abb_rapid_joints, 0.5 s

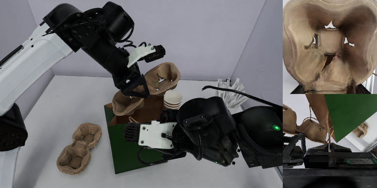R joints 84 80 78 -34 35 -37, 132 -15 328, 62 62 -48, -66 8 -75, 4. L joints -52 116 146 -83 16 15, 247 9 358, 14 -61 -78, -96 -27 5, 69. Camera -149 14 676, 75 -1 -66, 2 -100 3
T_ROB_R: MoveAbsJ [84.5,79.5,78.4,-34.0,34.8,-36.8], vmax, fine, tool0;
T_ROB_R: g_MoveTo 3.6;
T_ROB_L: MoveAbsJ [-51.9,115.8,145.9,-83.4,15.7,15.4], vmax, fine, tool0;
T_ROB_L: g_MoveTo 68.6;

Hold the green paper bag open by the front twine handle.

T_ROB_R: g_MoveTo 1.9;
T_ROB_L: MoveAbsJ [-51.8,114.9,145.0,-83.0,15.7,15.7], vmax, fine, tool0;
T_ROB_L: g_MoveTo 65.7;
